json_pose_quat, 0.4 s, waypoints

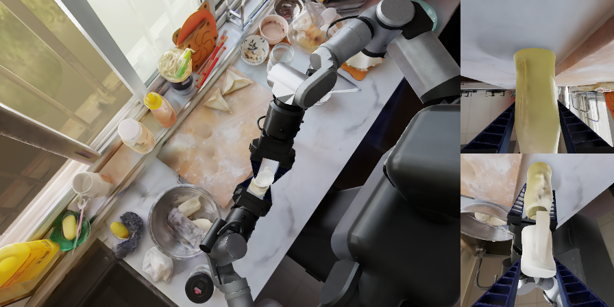R 274 84 228, -21 60 -77, -93 -37 -3, 50. L 272 81 76, 8 -80 -59, 99 11 0, 61. Camera 296 225 1039, 12 -17 -98, -81 -58 0
{"right": {"position": [0.274, 0.084, 0.228], "rotation": [0.201, -0.780, 0.526, 0.272], "gripper": 0.050}, "left": {"position": [0.272, 0.081, 0.076], "rotation": [0.336, 0.595, 0.664, -0.305], "gripper": 0.061}}

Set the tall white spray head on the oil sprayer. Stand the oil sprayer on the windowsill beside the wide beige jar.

{"right": {"position": [0.269, 0.083, 0.209], "rotation": [0.212, -0.782, 0.522, 0.267], "gripper": 0.044}, "left": {"gripper": 0.021}}
